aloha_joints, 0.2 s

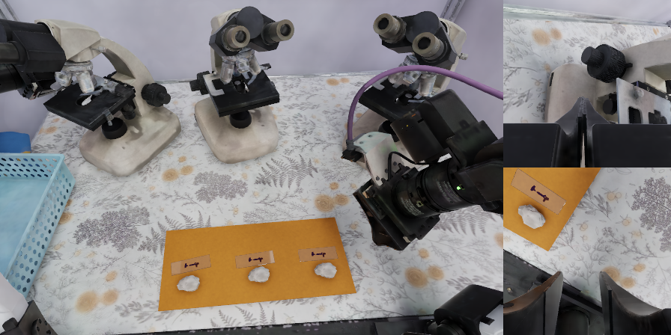R joints 26 54 46 -60 -4 -10, 154 -224 129, 31 22 -93, 59 -81 1, 39. L joints 26 132 103 -2 62 -13, 559 407 158, 74 -62 -26, -37 -70 62, 0. Camera -47 -2 571, 61 -2 -79, -5 -100 -1
[0.447, 2.298, 1.795, -0.029, 1.087, -0.231, 0.00, 0.447, 0.949, 0.795, -1.049, -0.065, -0.166, 0.44]

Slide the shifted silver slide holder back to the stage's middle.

[0.421, 2.205, 1.699, 0.006, 1.080, -0.231, 0.00, 0.447, 0.949, 0.795, -1.049, -0.065, -0.166, 0.45]
